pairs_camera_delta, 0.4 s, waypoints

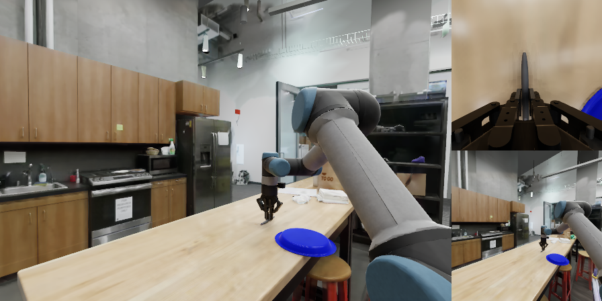R 204 312 1029, -1 100 4, 79 4 -62, 9. Camera 386, 2 -100 -4

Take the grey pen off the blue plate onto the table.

position x=-1 y=+15 z=-1 rotation rx=-0.2 ry=+0.0 rz=+0.0 grip=-9
